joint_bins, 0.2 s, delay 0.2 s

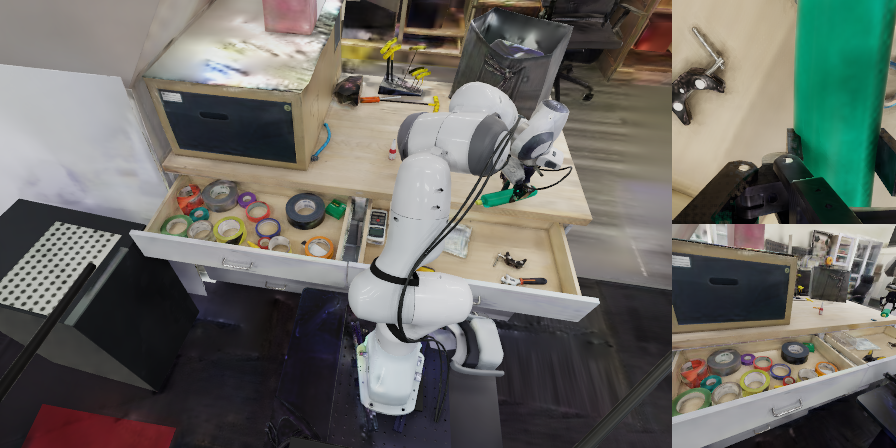R joints 6 29 -44 -106 25 127 15, 535 -346 76, 1 1 -100, 90 43 1, 41. Camera -397 102 973, 63 9 -77, 14 -99 0

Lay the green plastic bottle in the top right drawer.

126 111 129 108 116 135 84 3
